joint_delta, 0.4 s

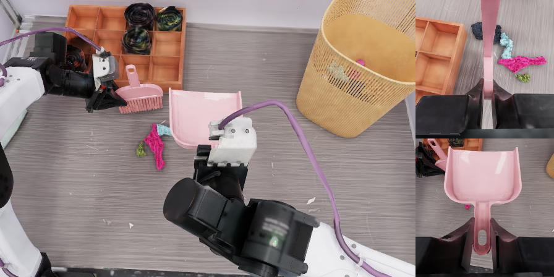R joints 70 77 76 -46 52 49, 219 -36 276, 88 14 -45, 9 -99 -14, 25. L joints 0 115 84 -39 58 66, 430 181 107, 19 -85 -49, -97 -22 0, 9. Camera 4 -33 863, 40 1 -92, 5 -100 2

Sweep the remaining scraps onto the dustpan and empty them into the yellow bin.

R644632411572571660475 L497510466544508499491
